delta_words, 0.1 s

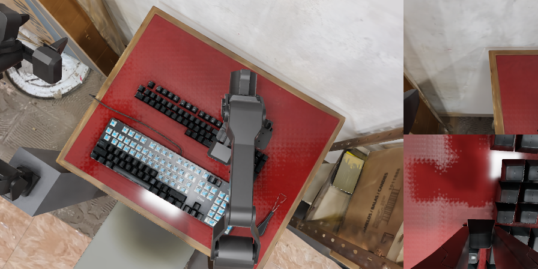R 77 842 97, 0 100 -1, -47 -1 -88, 12. L -310 600 265, 39 63 67, 86 2 -52, 86. Camera 890, 0 99 10, 100 0 0

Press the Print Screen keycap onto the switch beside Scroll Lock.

R left 17 up 6 near 18 tipaway 1 close 6 L tipaway 0 open 1
